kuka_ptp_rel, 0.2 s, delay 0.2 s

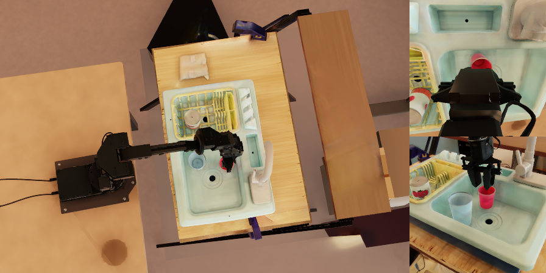R joints 0 10 6 -8 73 5, 337 -25 95, -2 -12 -99, -5 -99 12, 22. Camera 249 -209 1381, 3 19 -98, 98 -19 -1

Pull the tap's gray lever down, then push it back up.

PTP_REL {A1 2.64, A2 -2.30, A3 2.30, A4 -12.82, A5 -4.37, A6 8.14}
GRIP(29.3)
